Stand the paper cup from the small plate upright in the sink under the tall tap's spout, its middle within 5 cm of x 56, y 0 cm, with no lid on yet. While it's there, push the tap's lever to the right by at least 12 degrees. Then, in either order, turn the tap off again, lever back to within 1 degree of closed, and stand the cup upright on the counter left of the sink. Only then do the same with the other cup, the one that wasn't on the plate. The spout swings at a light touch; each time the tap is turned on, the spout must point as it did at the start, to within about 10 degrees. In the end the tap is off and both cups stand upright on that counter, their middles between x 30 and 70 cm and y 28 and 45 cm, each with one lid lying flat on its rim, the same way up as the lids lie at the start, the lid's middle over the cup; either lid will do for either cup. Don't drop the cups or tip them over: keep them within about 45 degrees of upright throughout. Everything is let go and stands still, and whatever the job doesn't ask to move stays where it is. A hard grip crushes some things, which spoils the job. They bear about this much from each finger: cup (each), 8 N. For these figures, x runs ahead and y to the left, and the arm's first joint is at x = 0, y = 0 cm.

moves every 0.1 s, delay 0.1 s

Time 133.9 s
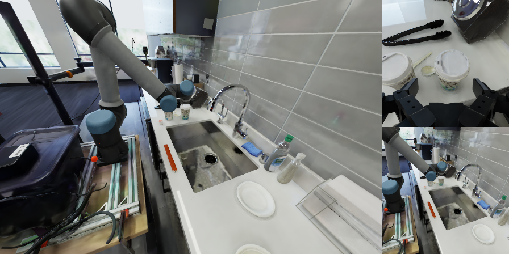C534 R492600473493567574600500510085

hold
hold
hold
hold
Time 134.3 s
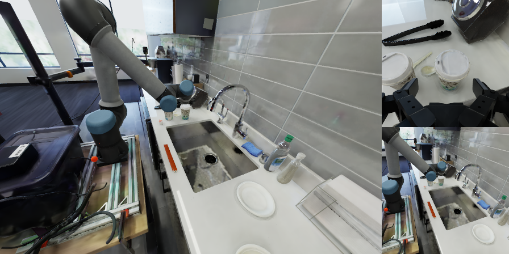C534 R492600473493567574600500510085

hold
hold
hold
hold
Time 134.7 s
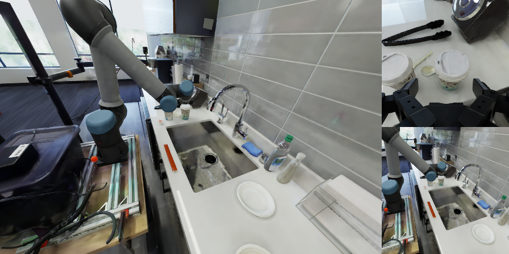C534 R492600473493567574600500510085

hold
hold
hold
hold
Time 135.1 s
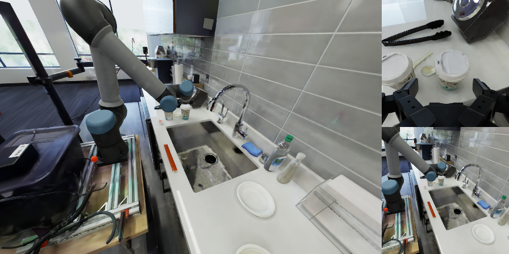C534 R492600473493567574600500510085

done
